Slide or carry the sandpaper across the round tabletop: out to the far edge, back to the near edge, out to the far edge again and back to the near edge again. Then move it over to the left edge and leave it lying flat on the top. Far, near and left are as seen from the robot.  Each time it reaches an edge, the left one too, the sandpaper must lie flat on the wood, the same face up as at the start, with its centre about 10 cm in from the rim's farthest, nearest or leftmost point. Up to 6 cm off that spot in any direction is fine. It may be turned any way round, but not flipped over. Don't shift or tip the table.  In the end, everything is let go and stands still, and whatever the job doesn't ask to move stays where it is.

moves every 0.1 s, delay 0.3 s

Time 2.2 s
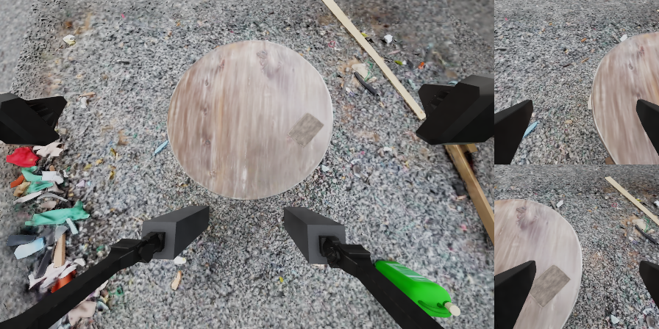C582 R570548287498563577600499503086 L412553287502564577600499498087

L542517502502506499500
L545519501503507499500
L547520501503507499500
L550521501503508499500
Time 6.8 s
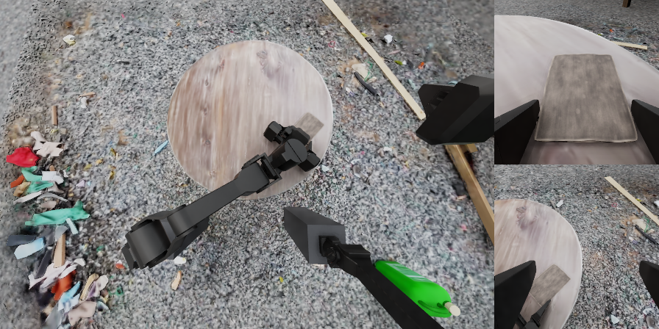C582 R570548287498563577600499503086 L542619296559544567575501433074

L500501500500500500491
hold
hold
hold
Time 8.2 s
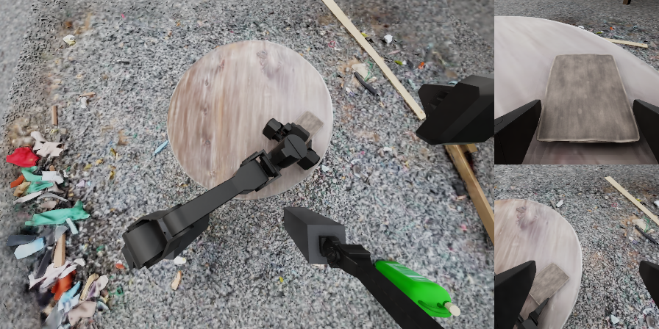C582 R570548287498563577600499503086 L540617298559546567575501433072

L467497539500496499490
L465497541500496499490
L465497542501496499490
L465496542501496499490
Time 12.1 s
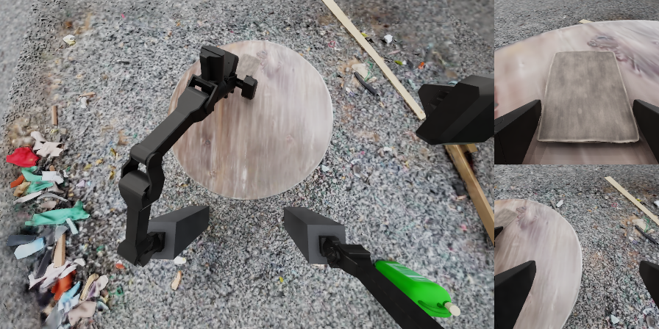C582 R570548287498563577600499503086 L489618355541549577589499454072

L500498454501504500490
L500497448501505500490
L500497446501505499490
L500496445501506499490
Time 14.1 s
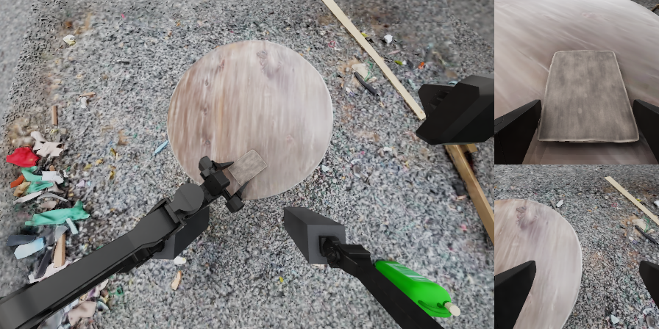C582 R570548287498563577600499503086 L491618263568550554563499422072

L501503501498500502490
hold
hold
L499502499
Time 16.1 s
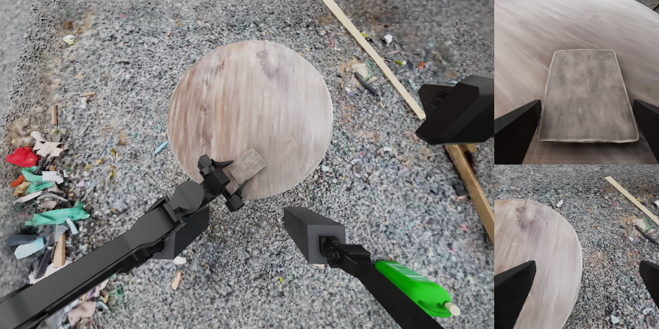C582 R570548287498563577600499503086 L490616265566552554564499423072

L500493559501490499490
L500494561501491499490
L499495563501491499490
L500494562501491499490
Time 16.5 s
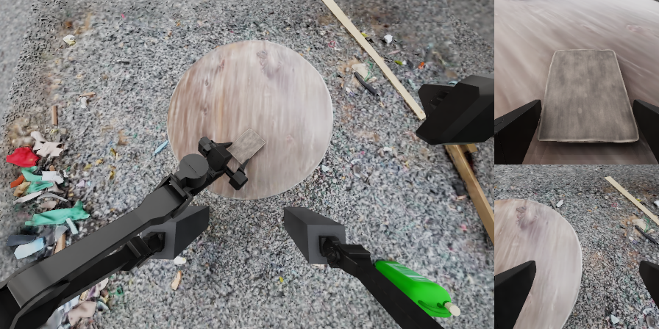C582 R570548287498563577600499503086 L490616280560552561571499430072

L500494562501492499490
L500493562502493499490
L499493563502493499490
L500493563501494499490
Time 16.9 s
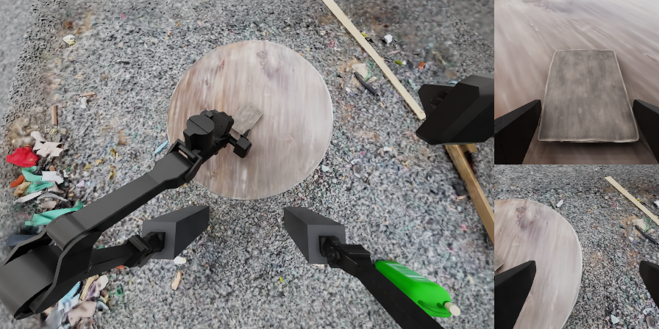C582 R570548287498563577600499503086 L489617308551552569581499441072

L500493559501494499490
L500493555501495499490
L499495546501496499490
L500495538501497499490
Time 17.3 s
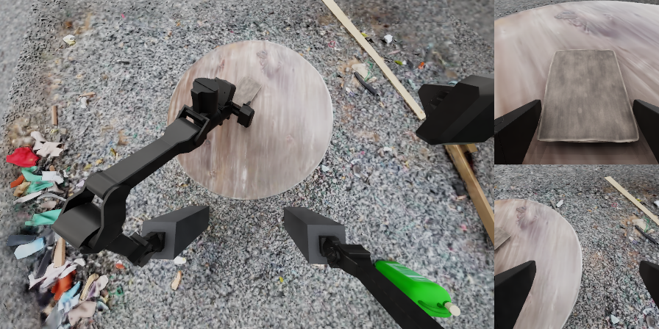C582 R570548287498563577600499503086 L488617333544552573586499449072

L500498526
L501500518
L500502509
L500502503
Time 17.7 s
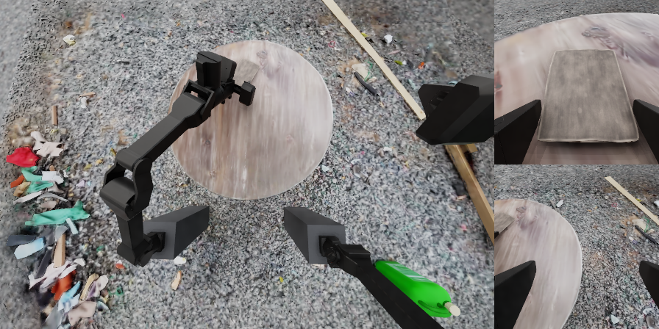C582 R570548287498563577600499503086 L487618350540552575589499453072

L501501501500499500490
L501501501498499501490
L501500500
hold
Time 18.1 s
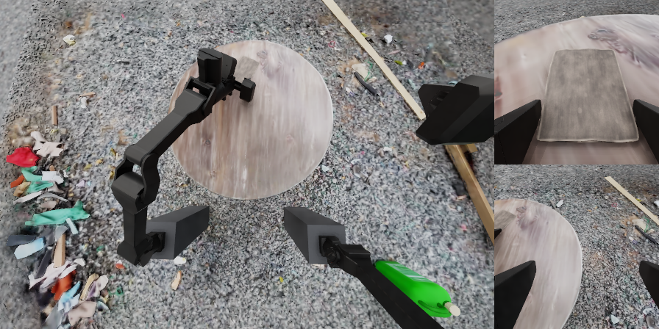C582 R570548287498563577600499503086 L488619353541551576589498454072

hold
hold
hold
L500494499
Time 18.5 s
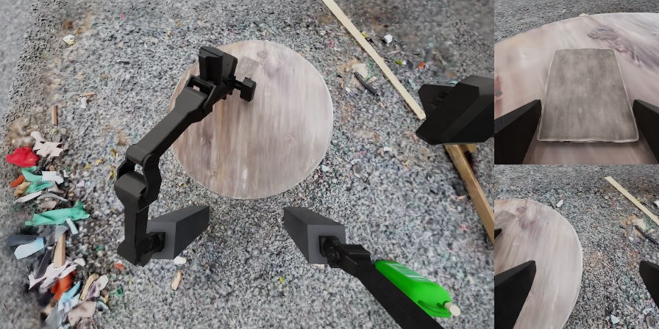C582 R570548287498563577600499503086 L488619353540553575589499454072

L500488498501500499490
L499487494
L500490489501501500490
L501492479502502500490
L500495470502503500490
L500498457501504499490
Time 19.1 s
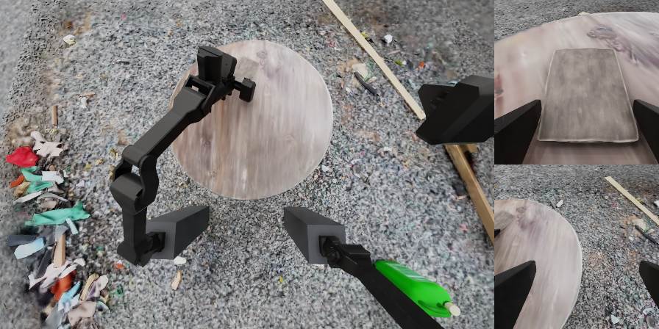C582 R570548287498563577600499503086 L488618351540553575589498454072

L501497449501505500490
L501497444501505500490
L501497441501506500490
L501497439501507499490
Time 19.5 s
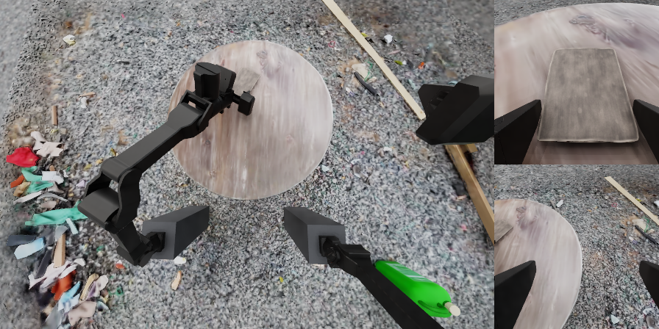C582 R570548287498563577600499503086 L488617337543553573587499450072

L501497439501507499490
L501497440500508500490
L501497440500508500490
L502497439501509499490
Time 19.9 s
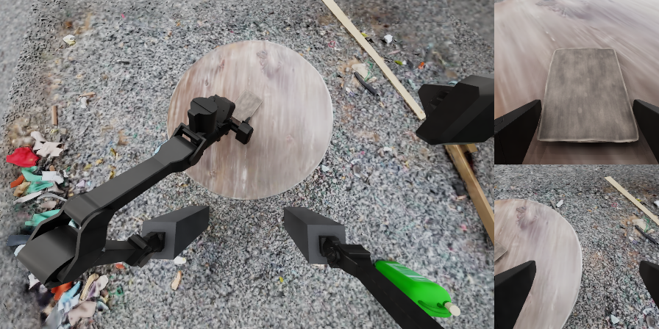C582 R570548287498563577600499503086 L489617313549553569582499443072

L501498439501509499490
L501498442501510500490
L501497446501510500490
L502497456501508499490
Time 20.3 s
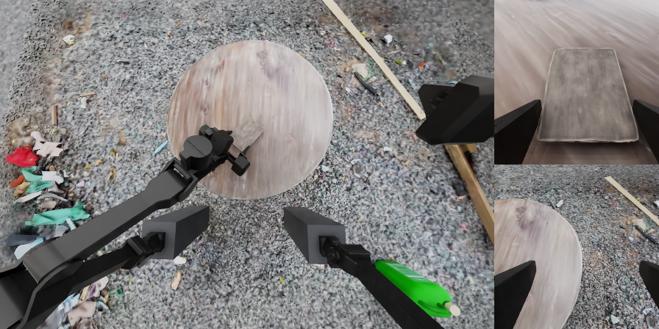C582 R570548287498563577600499503086 L490617288557554562574498433072

L501499464501507499490
L501501476501505499490
L500503484501503499490
L501506493
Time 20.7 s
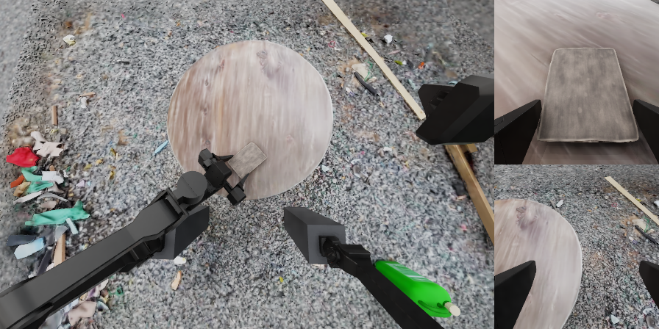C582 R570548287498563577600499503086 L490617267564554554565499424072

L501508498
L501505500499500501490
L500503500498500503490
hold
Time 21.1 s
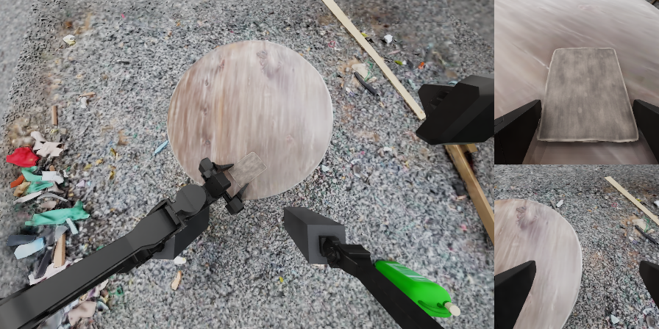C582 R570548287498563577600499503086 L491619262567552552562499422072

L499502500
L499502500
hold
L499502500
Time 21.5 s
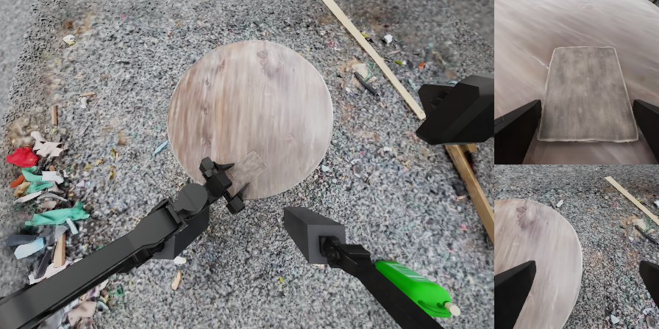C582 R570548287498563577600499503086 L491619262566554552562499422072

L500502500
L499502500
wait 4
L499502500
L499502500
L499494501501500499490
L499486501502500497490
L495487504502498498490
L493489508501497498490
L487493516501495499490
L483495521501493499490
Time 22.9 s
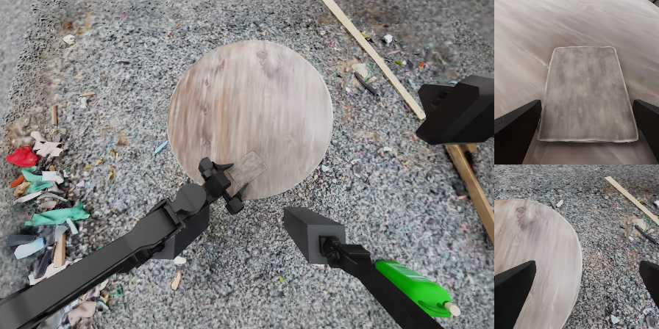C582 R570548287498563577600499503086 L490618262566553552562499422072

L475496528501490498490
L470496533501488498490
L465496538501486499490
L465496539500486499490
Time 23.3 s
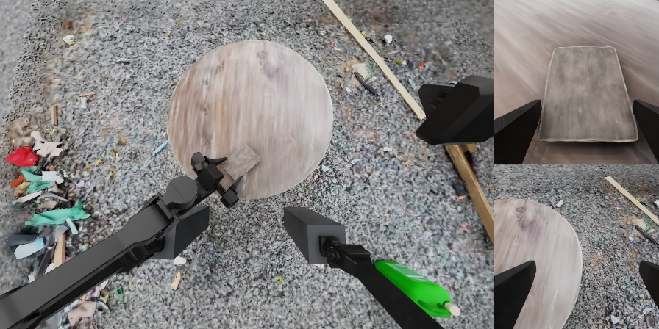C582 R570548287498563577600499503086 L484616268562553558569499427072

L464496540501486498490
L464496540501486498490
L463497539501487499490
L464496540501487499490
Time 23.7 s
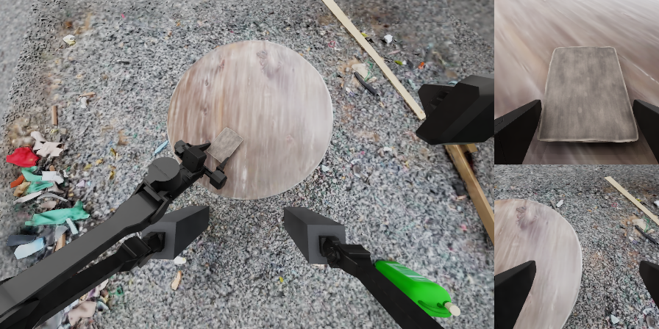C582 R570548287498563577600499503086 L470616282551553568581498441072

L466497537500488499490
L468496535501489498490
L473497529501491499490
L478499524501493499490
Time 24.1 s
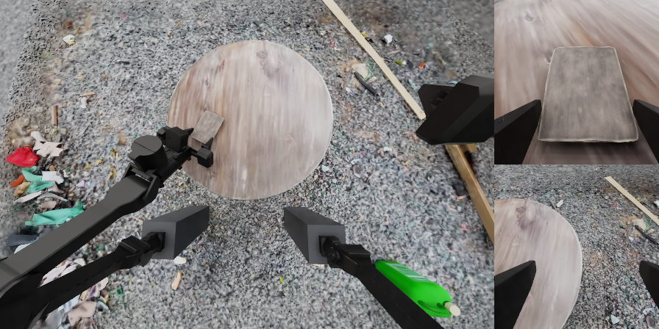C582 R570548287498563577600499503086 L456617296539552576590497456072

L486500518501496499490
L490503512501497499490
L495503507
L499503503
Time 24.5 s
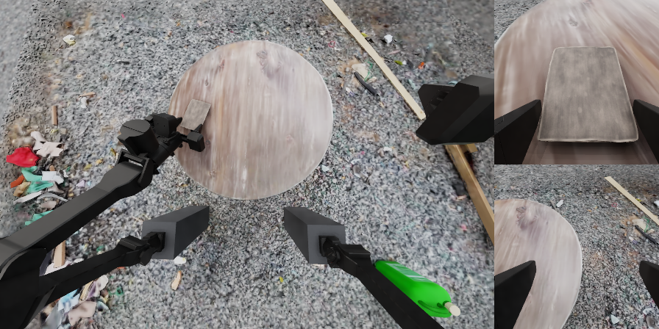C582 R570548287498563577600499503086 L445618308529552580595496468072

L500501501499500501490
L500499501497500501490
L500498501
hold
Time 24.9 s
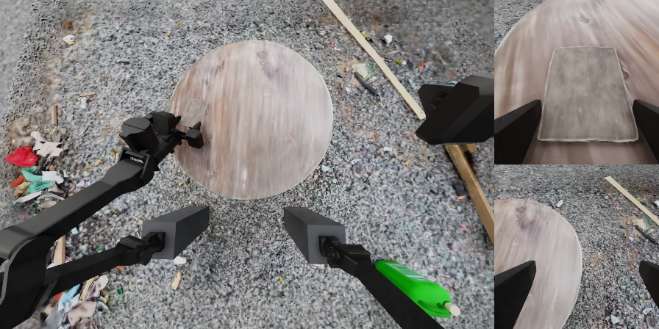C582 R570548287498563577600499503086 L443620310528552581595496470072

L500498501
L500498501
hold
L500498501
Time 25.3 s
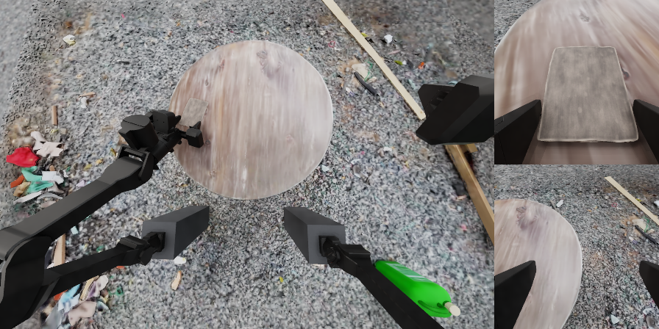C582 R570548287498563577600499503086 L443620310527554579595496470072

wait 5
L500498500
L501496500
L500496500501500500514
L500496500501500500509
L499496500500500500511
L500496500
L500489499500500500507
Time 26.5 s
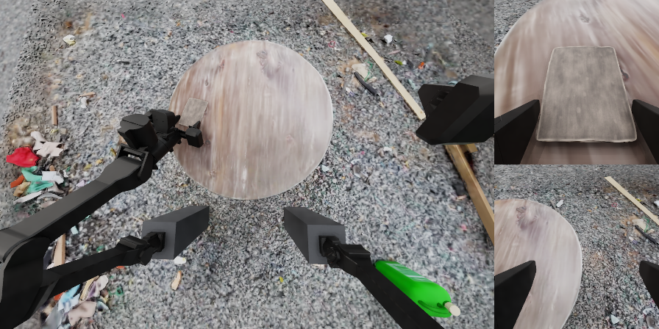C582 R570548287498563577600499503086 L443619310527554579595496470080

L499482497
L497472491
L495465485
L493463480
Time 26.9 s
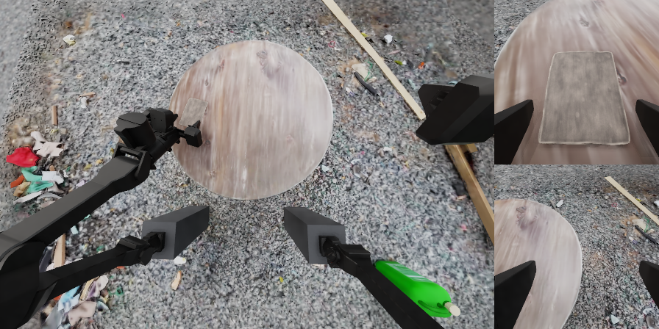C582 R570548287498563577600499503086 L443616310527555579595496470086

L492466476
L493476478
L494482482
L497491490
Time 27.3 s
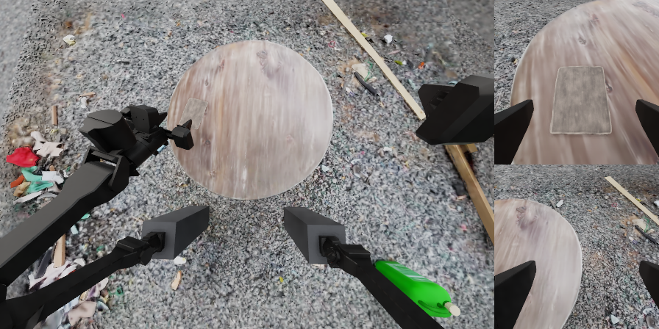C582 R570548287498563577600499503086 L441603303527554579595496470086

L498498496
hold
hold
hold
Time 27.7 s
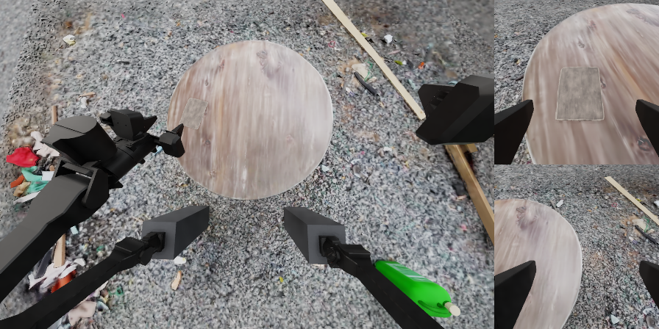C582 R570548287498563577600499503086 L439597298527554579595496470086

hold
hold
hold
hold
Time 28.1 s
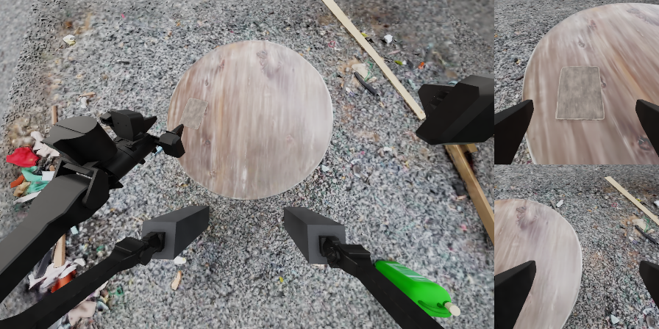C582 R570548287498563577600499503086 L439597298527554579595496470086

hold
hold
hold
hold
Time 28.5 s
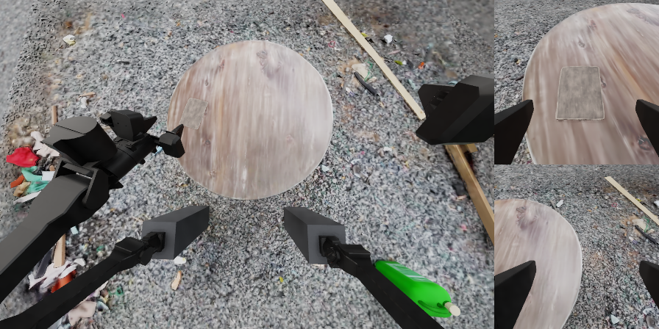C582 R570548287498563577600499503086 L439597298527554579595496470086

hold
hold
hold
hold
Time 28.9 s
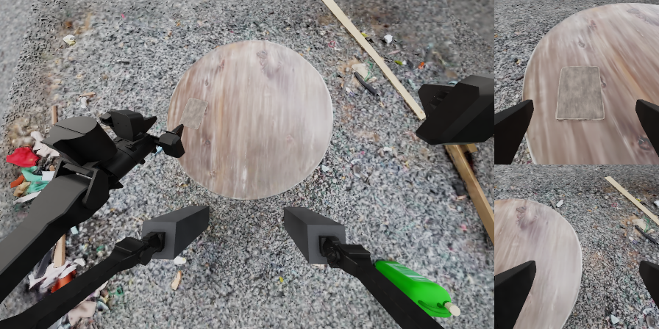C582 R570548287498563577600499503086 L439597298527554579595496470086

done
